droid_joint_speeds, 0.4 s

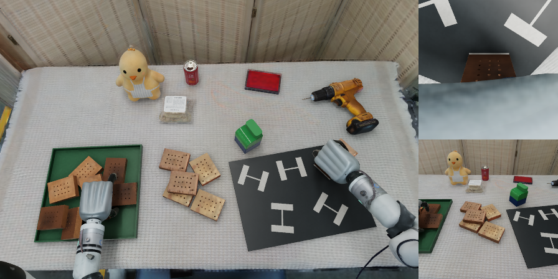R joints 46 -70 -13 -72 -75 52 -35, 477 -383 92, 17 -21 -96, 78 62 0, 65, tips -21 85 135, -30 139 150, -37 81 95, -41 87 70, -53 92 57. L joints -46 -101 14 -81 33 92 32, 413 276 41, 32 -19 -93, 95 4 32, 82, tips 0 76 138, 12 148 148, 23 82 97, 37 84 82, 59 86 88. Camera 197 -27 902, 41 1 -91, -3 -100 -2

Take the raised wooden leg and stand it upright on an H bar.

[-0.01, -0.03, 0.00, 0.03, 0.00, 0.00, 0.00, 0.80, 0.000, 0.000, 0.000, 0.000, 0.000, 0.000, 0.000, 0.000, 0.000, 0.000, 0.000, 0.000, 0.000, 0.000, 0.000, 0.01, -0.04, 0.00, 0.09, 0.00, -0.04, -0.03, 0.15, 0.000, 0.000, 0.000, 0.000, 0.000, 0.000, 0.000, 0.000, 0.000, 0.000, 0.000, 0.000, 0.000, 0.000, 0.000]
